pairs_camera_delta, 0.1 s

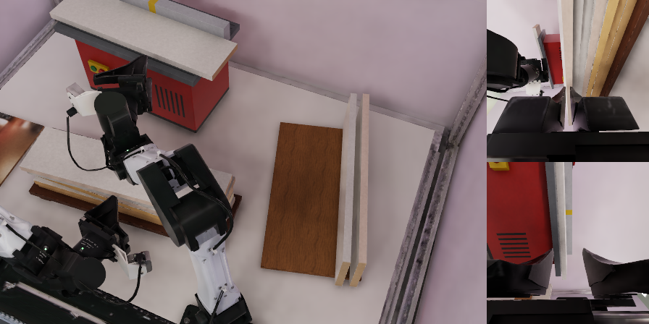R -215 -189 1138, -8 -81 57, 0 -58 -82, 58. L -259 88 1089, 52 -61 59, -5 67 74, 5. Camera 1073, 0 -58 -82

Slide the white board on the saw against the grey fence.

R: position x=+15 y=+17 z=-5 rotation rx=+0.3 ry=-3.7 rz=-5.0 grip=+1 | L: position x=-7 y=-18 z=-10 rotation rx=+0.1 ry=+1.4 rz=+0.8 grip=+1
